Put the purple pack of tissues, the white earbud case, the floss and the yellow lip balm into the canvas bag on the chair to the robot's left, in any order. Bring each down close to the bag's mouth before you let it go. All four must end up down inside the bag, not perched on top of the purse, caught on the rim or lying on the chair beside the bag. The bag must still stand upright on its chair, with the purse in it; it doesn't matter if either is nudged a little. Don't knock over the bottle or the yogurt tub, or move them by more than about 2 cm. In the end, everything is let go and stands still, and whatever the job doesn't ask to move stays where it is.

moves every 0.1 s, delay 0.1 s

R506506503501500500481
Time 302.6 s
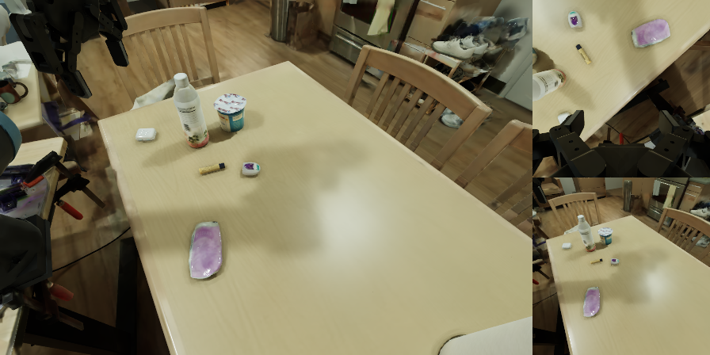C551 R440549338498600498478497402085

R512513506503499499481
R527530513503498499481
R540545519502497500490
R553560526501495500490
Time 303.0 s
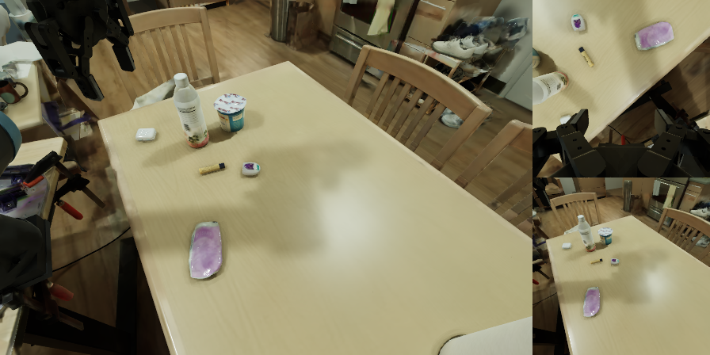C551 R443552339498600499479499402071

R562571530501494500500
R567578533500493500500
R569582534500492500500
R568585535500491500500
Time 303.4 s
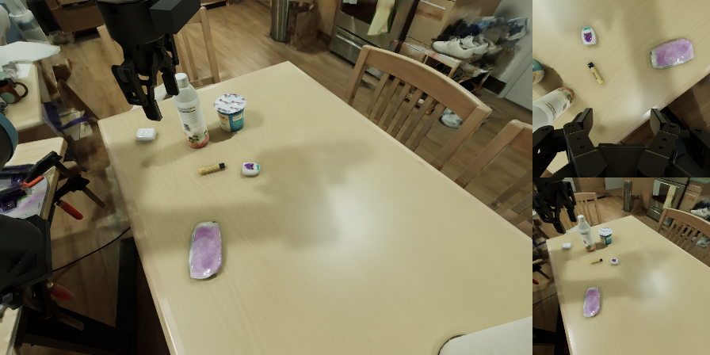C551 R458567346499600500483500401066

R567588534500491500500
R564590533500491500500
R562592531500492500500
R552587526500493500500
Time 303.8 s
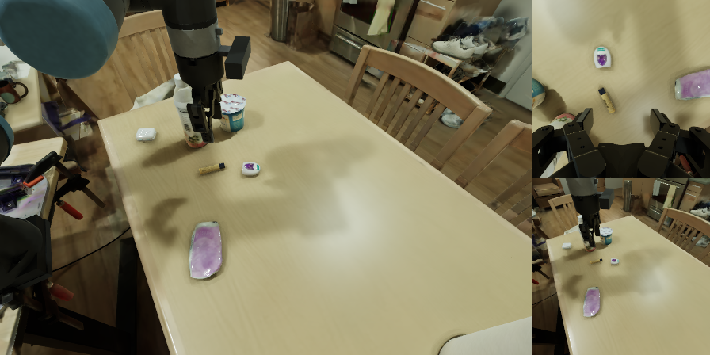C551 R475587354499600500490500401065

R544582522500494500500
R532567516500495500500
R522554512500496500500
R513536508
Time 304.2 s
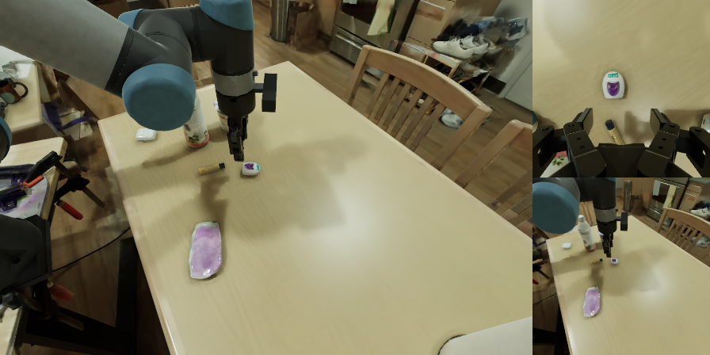C551 R486606359499600500495500400065

R507523505
R503513503
R501507502
R500504501
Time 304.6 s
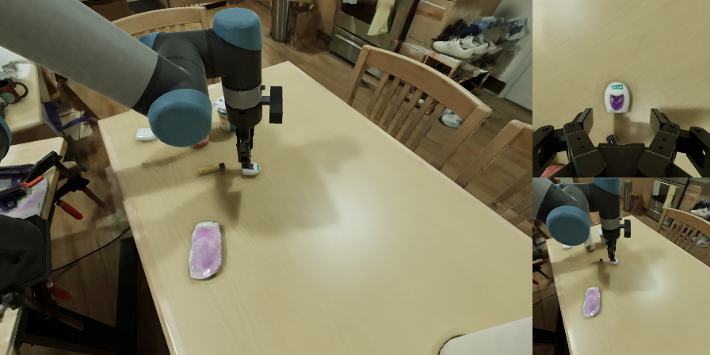C551 R489613361500600500496500400065

R499502501
hold
hold
hold
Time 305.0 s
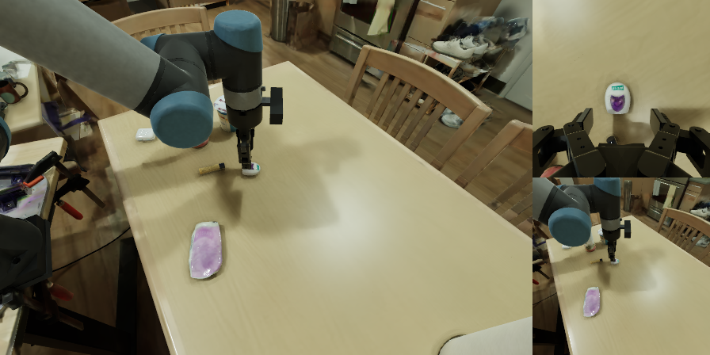C551 R489613361499600500497500400065

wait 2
R501506501
R503512503
R504522504
R505531505
R505533504
R504532503
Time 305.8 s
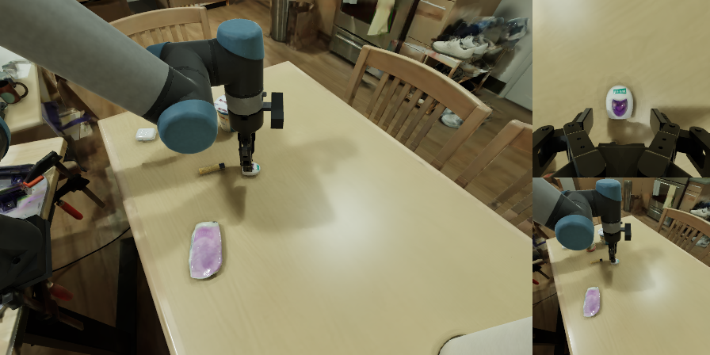C551 R489618362499600500497500400065

R502526502
R500521501
R499514500
R499509500
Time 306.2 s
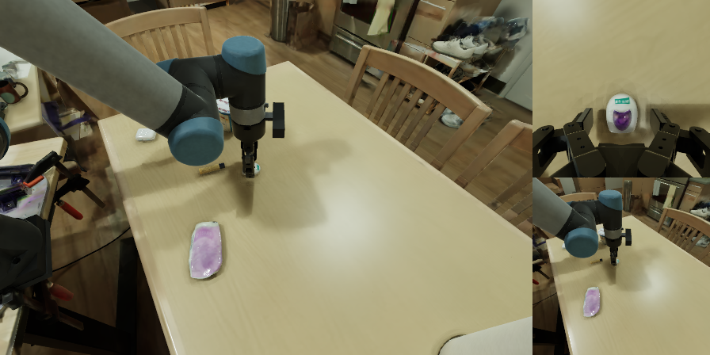C551 R490624362500600500497500400065

R499505500
R499503500
R499502499
hold
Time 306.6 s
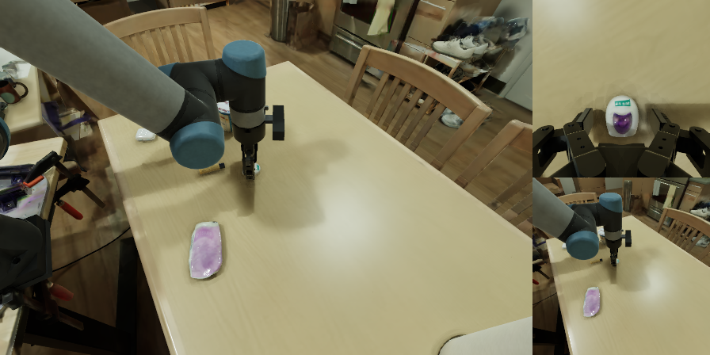C551 R490626362500600500497500400065

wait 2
R500501500500501500460
R500501500500500500460
R500500500500500500460
hold
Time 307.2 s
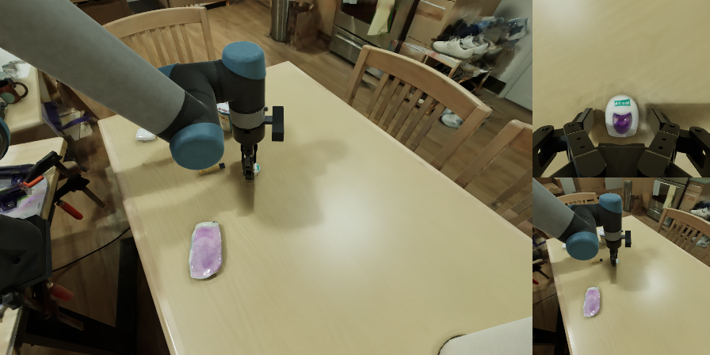C551 R490626362499600500497500400061

R500500500500500500460
R500500500500500500460
R500500500500500500464
R500500500500500500464
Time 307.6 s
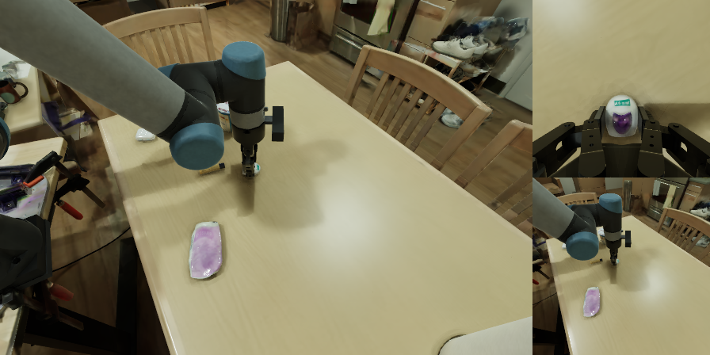C551 R490626362499600500497500400035

R500489500500500500464
R500479500
R498456508
R497435516500499499490
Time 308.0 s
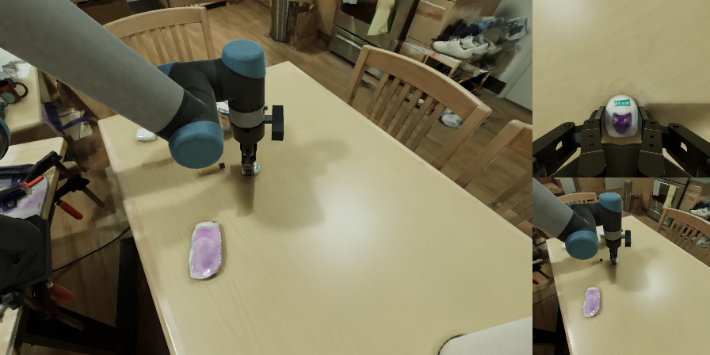C551 R490625362499600500497500400035

R492427539
R487424559500498499490
R482436580500497499490
R478447594500497500490
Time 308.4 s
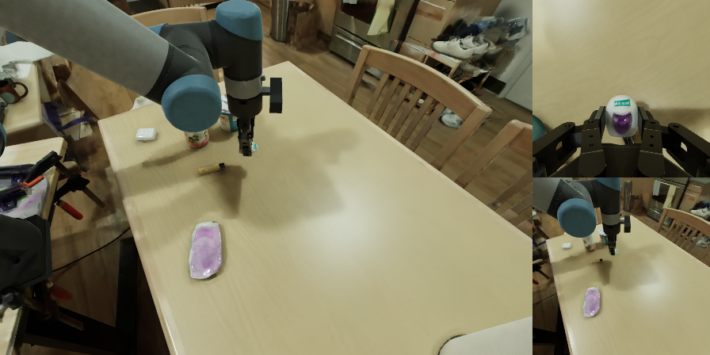C551 R488610370499600500498500400035

R475462604500496500490
R473472610500496500490
R469482612500496500490
R465488613500496499490
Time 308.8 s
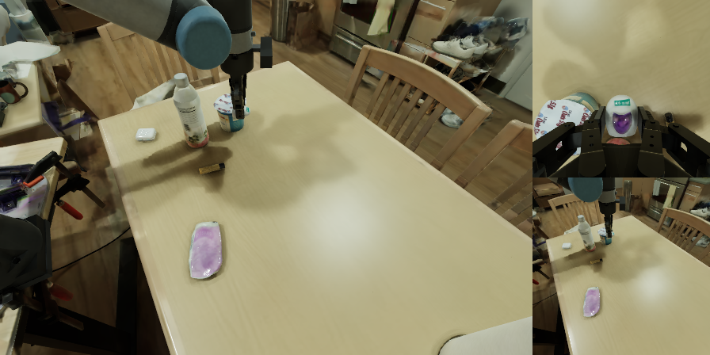C551 R484600390499600500500500400035

R459492612500495499490
R453494610500495499490
R445495606500495500490
R439495602500495500490
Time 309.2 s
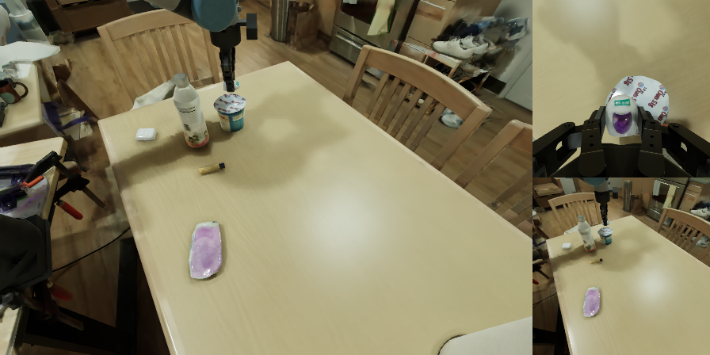C551 R475598416500600500504500400035

R431496596500495500490
R424496591500495500490
R417496584500495500490
R411496579500496500490
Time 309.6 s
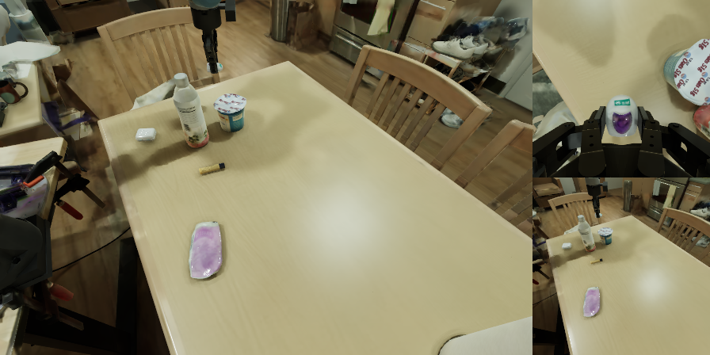C551 R458597443500600500508500400035

R405496572500496500490
R401496567500496500490
R399500563500496500490
R398504561500496500490
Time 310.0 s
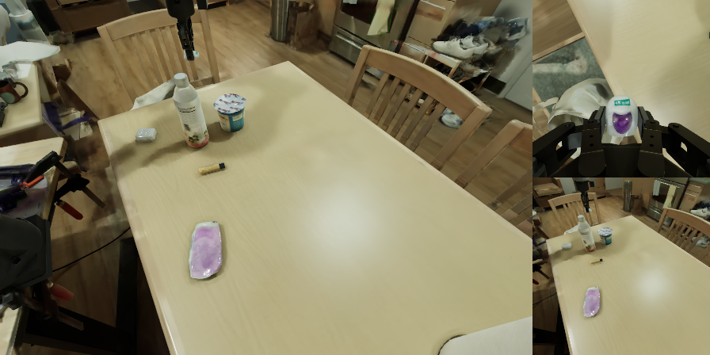C551 R437597461500600499511499401035

R399515558500496500490
R401524557500496500490
R417539547500497500490
R433550538
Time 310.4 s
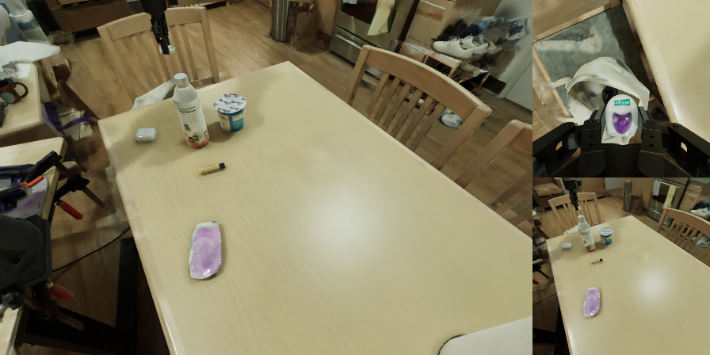C551 R416599473500600499514499401035

R455549525
R472545516
R485532509
R492520505
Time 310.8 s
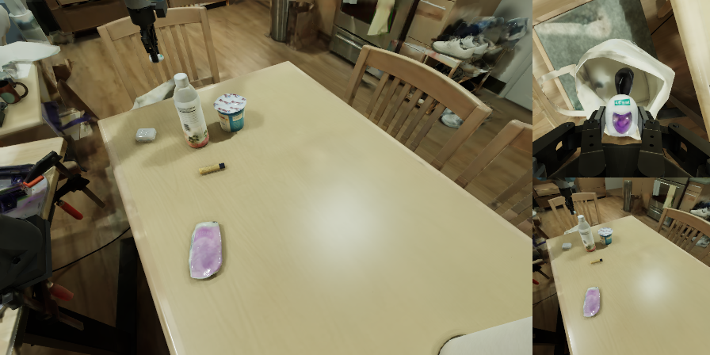C551 R401611481500600499516499401035

R496511503
R497506501
R498503501
R498501500
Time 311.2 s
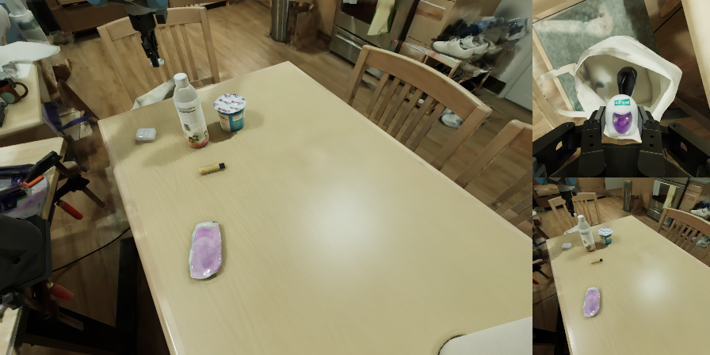C551 R399615482500600499516499401035

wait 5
R503504508
R505509515
R508528528
R511546539
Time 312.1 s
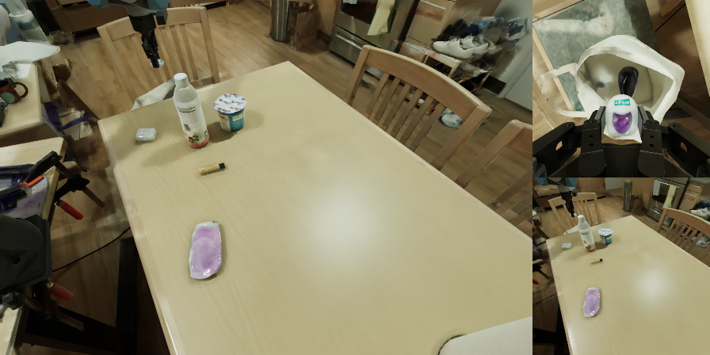C551 R399616484500600499516499401035

R511561537
R509570531
R506563521
R504553513
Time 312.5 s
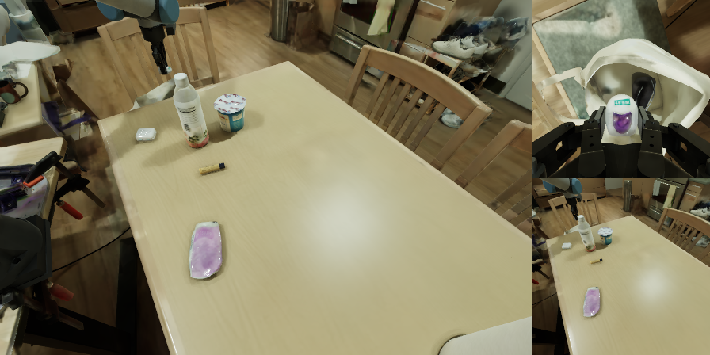C551 R402629492499600499516499401035

R502536508
R501522505
R501511503
R501505502
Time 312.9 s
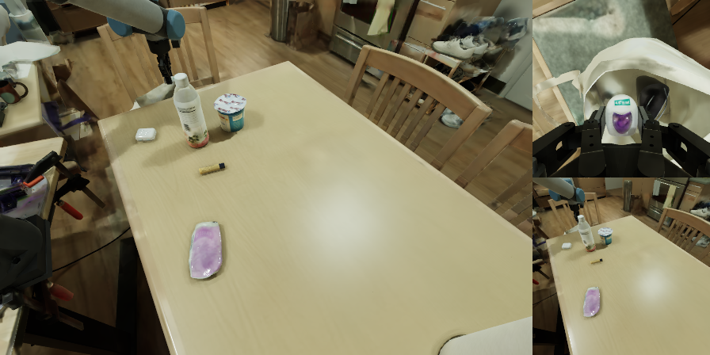C551 R402639494499600499516499401035

R501502502
R501501502
hold
hold
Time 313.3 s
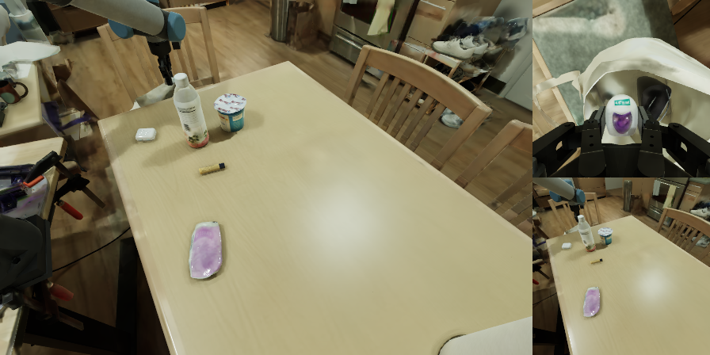C551 R402640494500600499516499401035

hold
hold
hold
R500499499500499500522
R500499499500499500522
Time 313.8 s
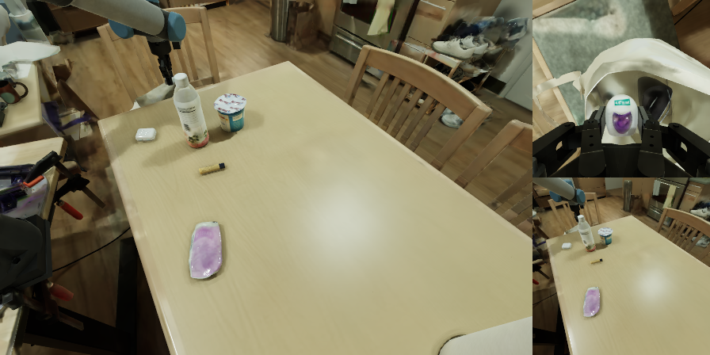C551 R402640494500600499516499401035

R500499499500499500522
R500499499500499500522
R500499499500500500522
R500498500500500500507
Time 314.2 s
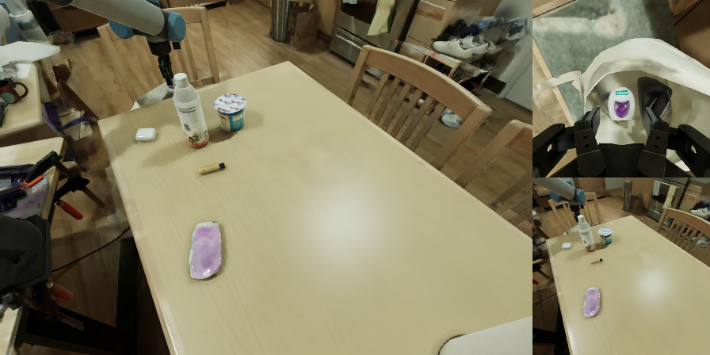C551 R402640494500600499517499401054

hold
hold
hold
hold
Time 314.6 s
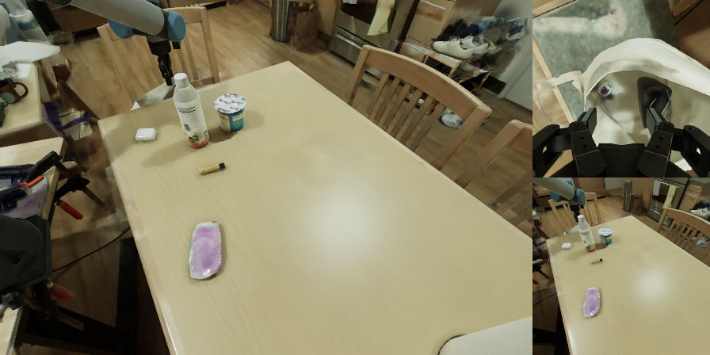C551 R402640494500600499517499401057

R500491500500500500514
R500482500500500500514
R501459494500500500514
R501440487500501500514
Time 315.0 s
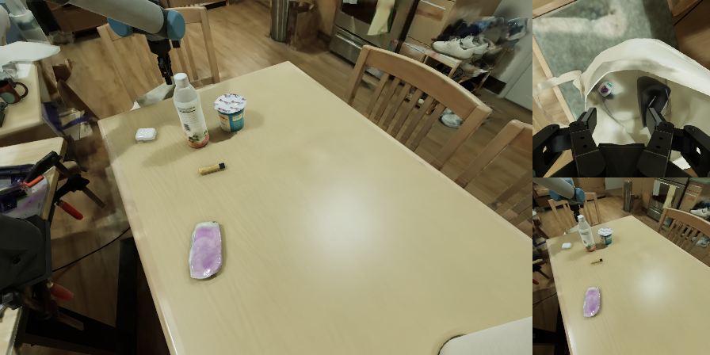C551 R402639494500600499517499401057

R502430466500501500506
R503427446
R503437425500502500500
R504448409
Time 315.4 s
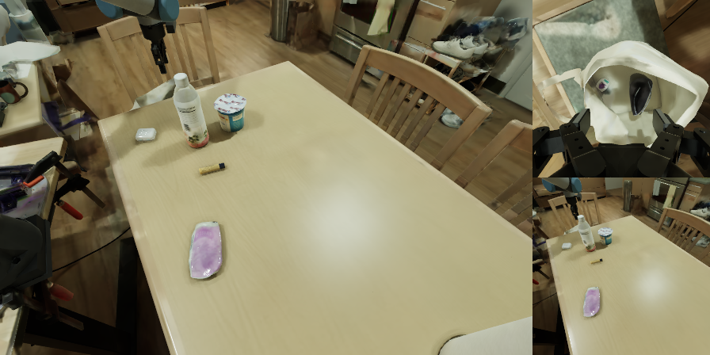C551 R403623488500600499516499401071

R504463398
R505475391500502500500
R505485387500503500500
R505492385
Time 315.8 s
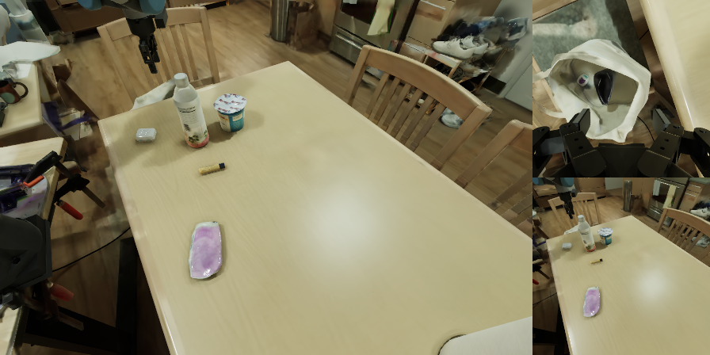C551 R404612465500600499515499401071

R505497385500503500500
R505500384
R505505385500502500500
R506508386500502500500
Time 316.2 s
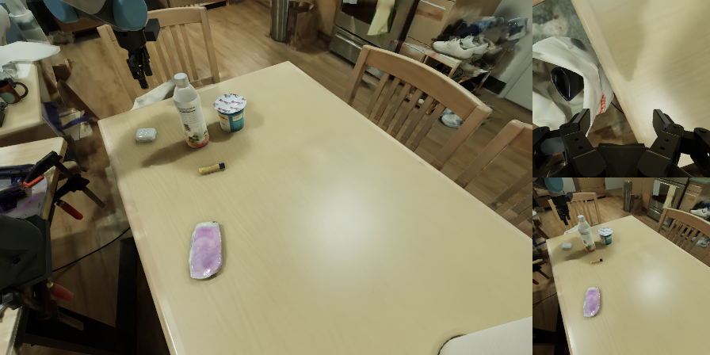C551 R405610441500600499513499401071

R507513396
R507517406
R506518427
R506518444500501500500
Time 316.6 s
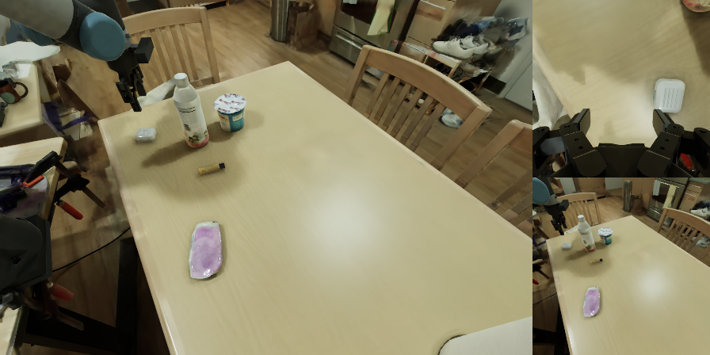C551 R407612412499600499511499401071

R504513464
R503509478
R502505488
R501503494
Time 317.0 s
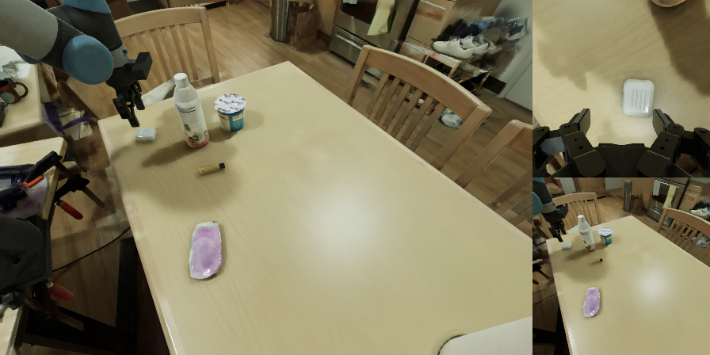C551 R408616402499600499510499401071

R501502497
hold
hold
hold
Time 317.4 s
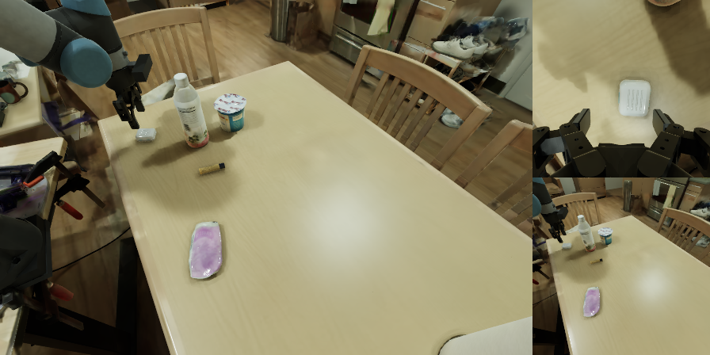C551 R408616401499600499510499401071

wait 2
R503507494500502500500
R506514488500504500500
R508523486500505500500
R508530486500505500500
R506529489500504500500
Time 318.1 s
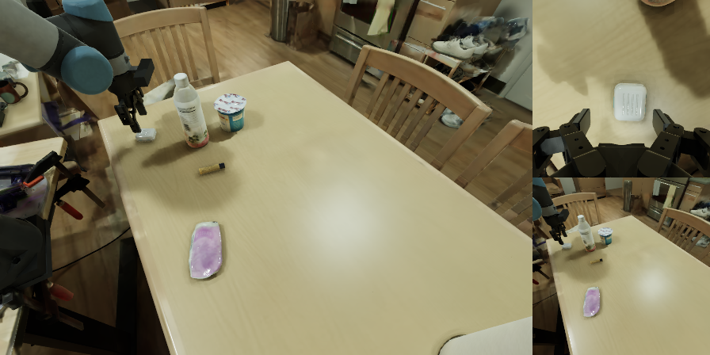C551 R409619399500600500508500400071

R504526493
R502519496
R501512498
R500507499
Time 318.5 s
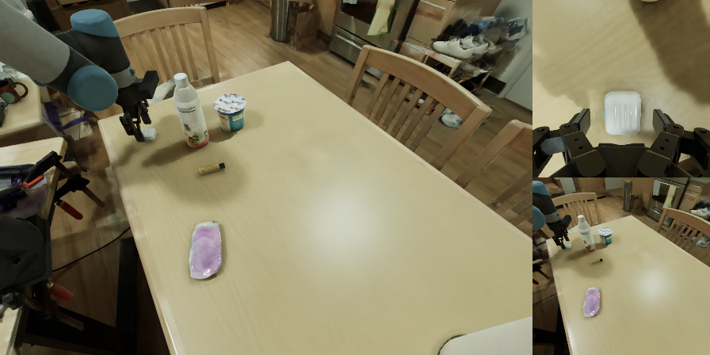C551 R410625397500600500506500400071

R500503499
hold
hold
hold
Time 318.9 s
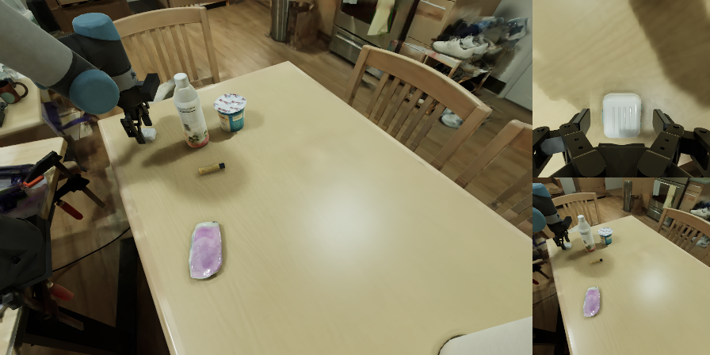C551 R410626396500600500505500400071

hold
R500500500500500500460
R500500500500500500460
R500500500500500500460
hold
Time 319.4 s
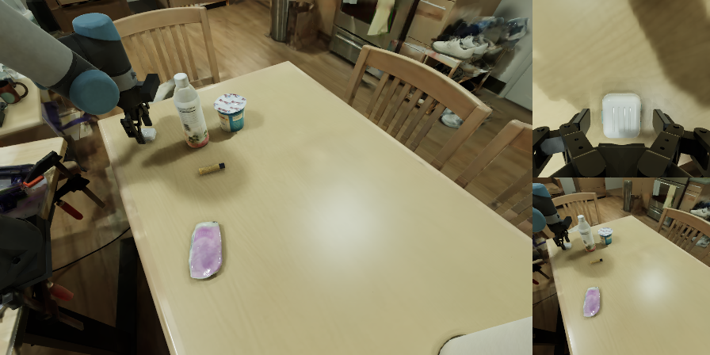C551 R410626396500600500505500400066

R500500500500500500460
R500500500500500500460
R499499500500500500460
R499499500500500500460
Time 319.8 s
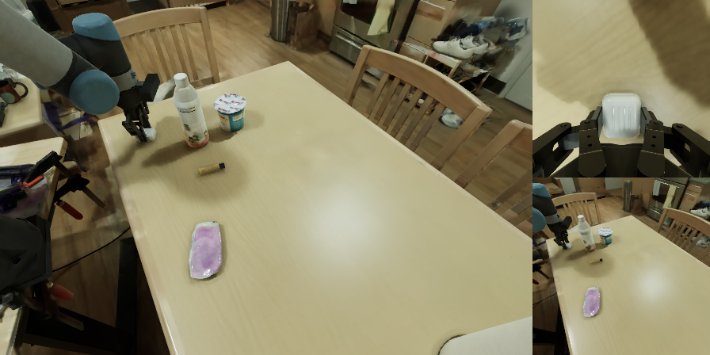C551 R410626396500600500505500400041

R499499500500500500460
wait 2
R497489502
R495479504
R491466524
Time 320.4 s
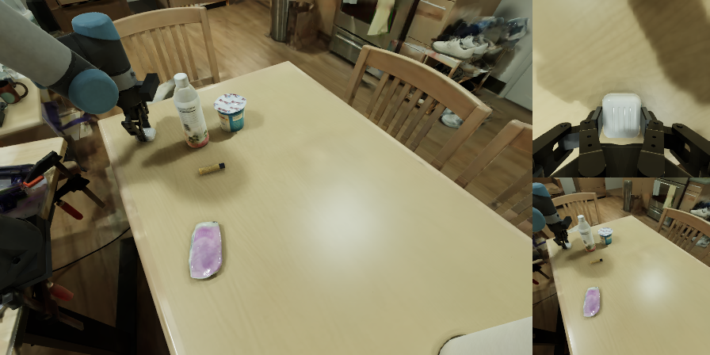C551 R410626396499600500505500400041

R488457545500499500490
R488459572500498500490
R488464593500497500490
R489474608501496500490
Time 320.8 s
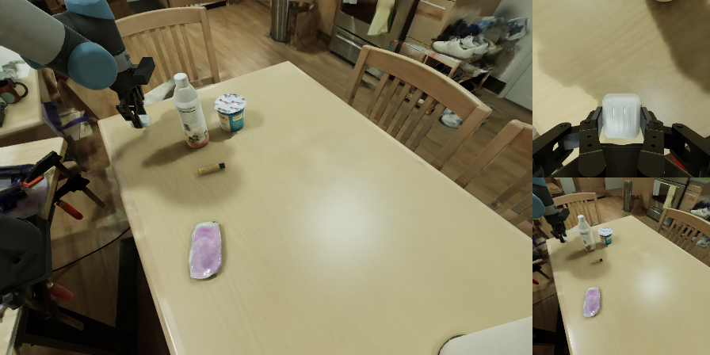C551 R408617405499600499506499400041

R490483617501496500490
R491490622501496500490
R492496624500495500490
R492501625500495500490
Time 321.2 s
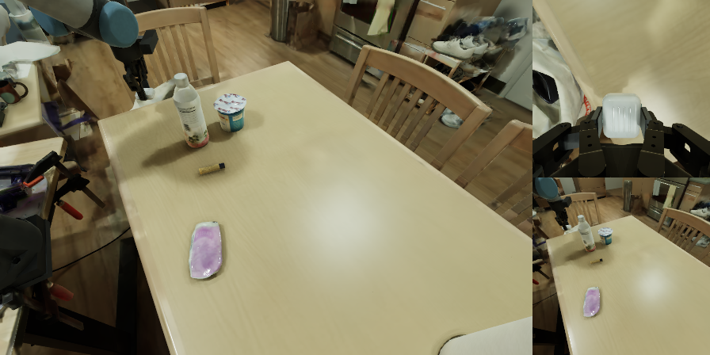C551 R406612431499600500509500400041

R492505625500495500490
R493513624500495500490
R493520623500496500490
R493537615500496500490
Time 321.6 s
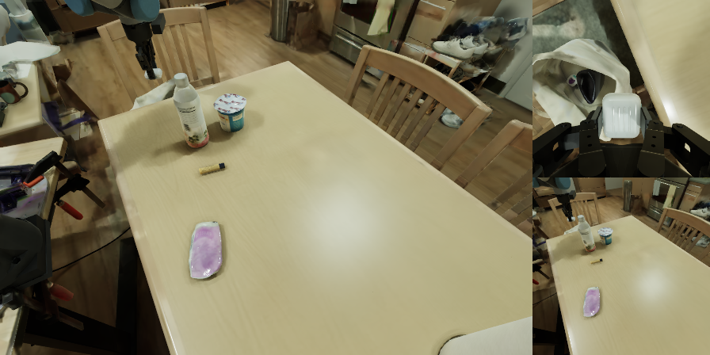C551 R404612457499600500512500401041

R494552608500496500490
R495566584
R496576563
R497570539
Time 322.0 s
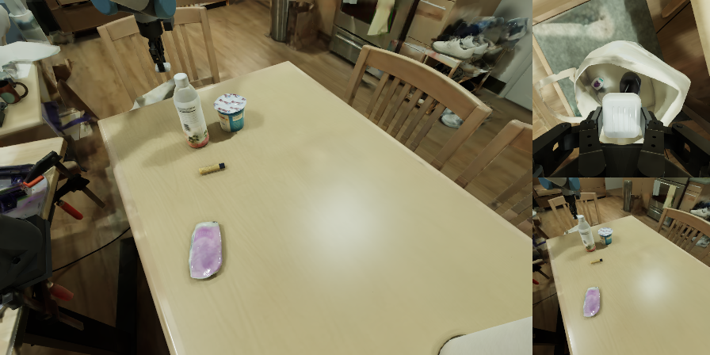C551 R403623486499600499516500401041

R498561523
R499542512
R500527507
R500515504
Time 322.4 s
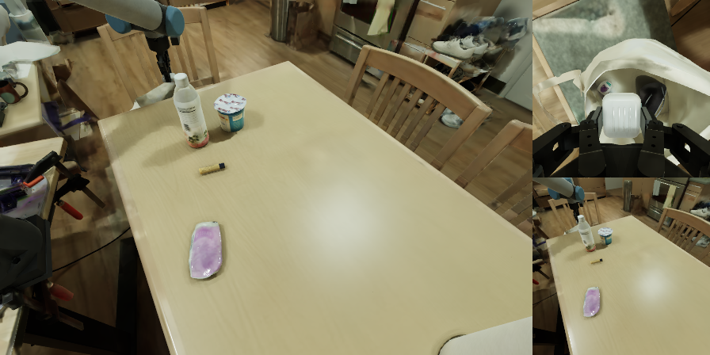C551 R402637493499600499516499401041

R500508503
R500505502
R500503502
R500502502
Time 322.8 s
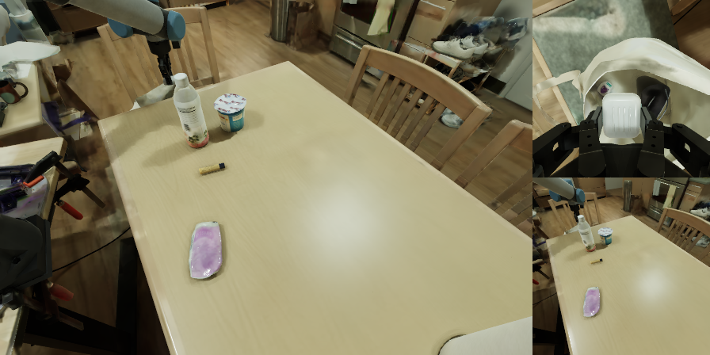C551 R402640494499600499517499401041

R500502502
hold
hold
hold
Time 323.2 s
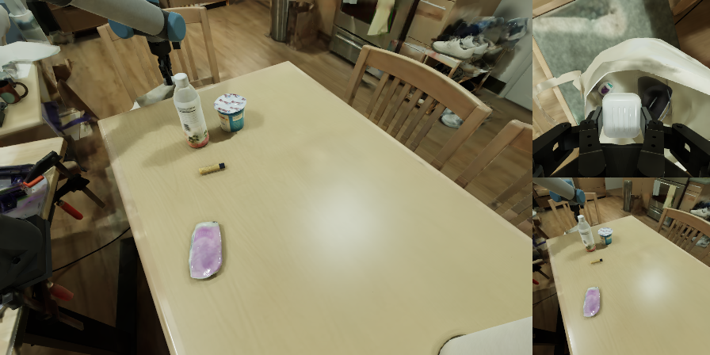C551 R402640494499600499517500401041

hold
hold
R500499499500500500522
R500499499500500500522
R500499499500500500522
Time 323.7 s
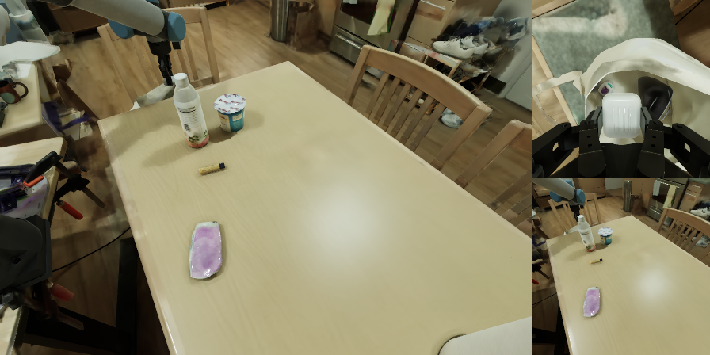C551 R402640494499600500517500401041

R500499499500500500522
R500498499500500500522
R500498500500500500507
hold
